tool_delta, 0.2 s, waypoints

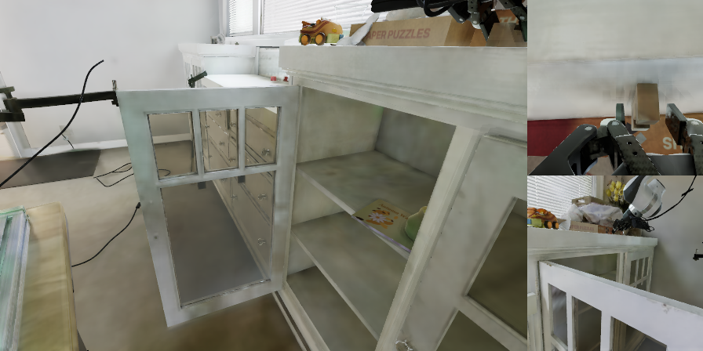R 336 -27 399, 74 63 23, -31 1 95, 44. Camera 377, 1 45 89, 100 -2 0

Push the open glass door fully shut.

R499499496499501500501
